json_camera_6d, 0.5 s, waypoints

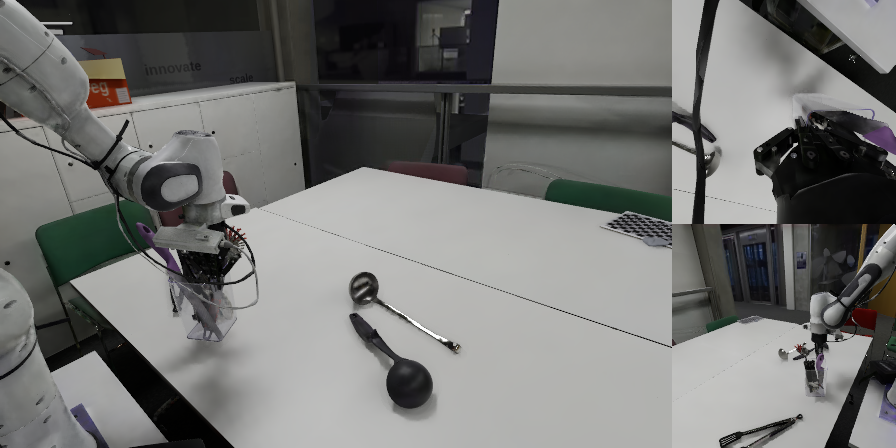R -268 137 894, 0 90 43, -97 -9 20, 4. Camera 643, -6 -91 -41
{"arm": {"position": [-0.268, 0.137, 0.894], "rotation": [-0.222, 0.420, -0.880, -0.975, -0.093, 0.202], "gripper": 0.004}}

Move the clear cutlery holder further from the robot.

{"arm": {"position": [-0.160, 0.079, 0.990], "rotation": [-0.230, 0.418, -0.879, -0.973, -0.090, 0.211], "gripper": 0.000}}
